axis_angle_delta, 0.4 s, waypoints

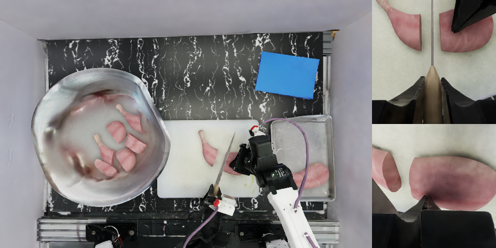R 291 -171 57, 7 29 -95, -29 -91 -30, 0. L 208 -100 95, 79 -27 -55, -33 -94 -2, 20. Camera 455 0 852, -2 1 -100, 0 -100 -1

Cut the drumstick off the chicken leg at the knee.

right position: 0.2 -0.2 -0.9; rotation: -0.80 -0.23 0.55 1.2
left position: -5.9 4.3 2.8; rotation: 0.13 0.59 0.80 1.0; gripper: 0.0
